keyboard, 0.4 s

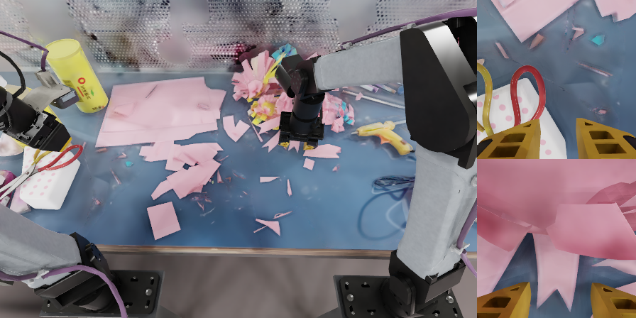R 145 533 441, 3 99 14, 98 0 -19, 38. L -376 413 353, 14 96 24, 88 -1 -47, 22. Camera 546, -1 81 59, 100 1 0

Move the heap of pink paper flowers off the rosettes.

R> x1 L> r1
